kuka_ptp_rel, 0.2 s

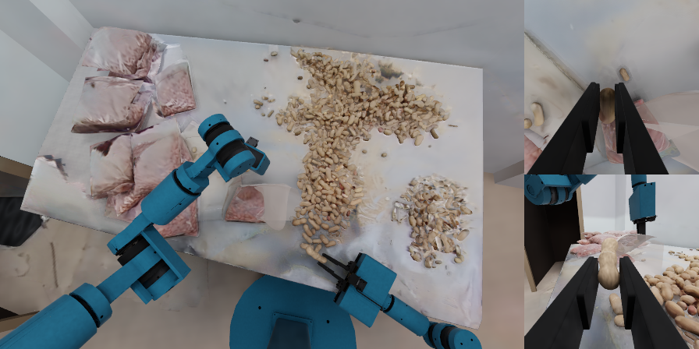R joints 90 -102 85 84 89 -60 80, 348 -66 78, 42 90 13, 90 -43 0, 17. L joints -131 -102 134 -73 -14 104 -25, 594 170 92, 17 0 -99, -38 -92 -6, 12. Camera 353 0 751, 29 18 -94, 15 -98 -14

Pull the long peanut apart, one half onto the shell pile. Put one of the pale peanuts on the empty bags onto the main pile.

R: PTP_REL {A1 0.50, A2 -0.33, A3 -7.90, A4 1.26, A5 -7.64, A6 6.12, A7 6.91}
R: GRIP(14.6)
L: PTP_REL {A1 -0.88, A2 -2.37, A3 3.75, A4 2.89, A5 -2.14, A6 -6.54, A7 3.88}
L: GRIP(10.3)
